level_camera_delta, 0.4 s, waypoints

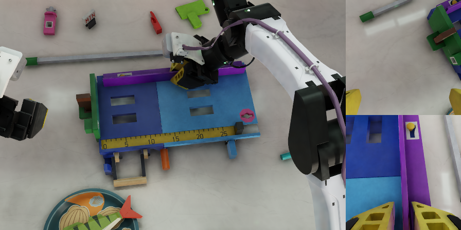R 38 797 446, -71 70 -8, -11 0 99, 15. L -251 680 315, 16 87 47, 95 -1 -32, 87. Camera 859, 4 91 41, 100 -4 0

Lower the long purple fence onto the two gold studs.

R498498501501498501499 L500499500500500501501
